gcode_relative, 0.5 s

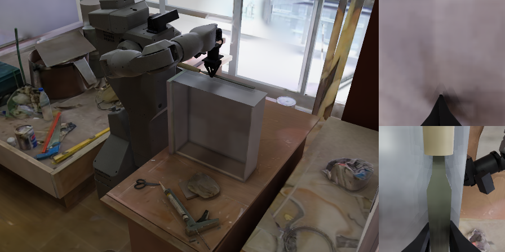R 365 87 489, 0 0 -100, -2 100 0, 19. L 403 111 258, 48 -88 -5, -88 -48 -1, 0. Camera 1199 -1331 1299, -47 68 -56, 82 57 0

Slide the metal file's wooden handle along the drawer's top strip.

T1 G91 G1 X1.3 Y-0.3 Z-5.9 A0.0 B-4.5 C-0.2 S0.0
T2 G91 G1 X0.8 Y3.6 Z0.0 A0.2 B0.0 C-0.3 S0.4
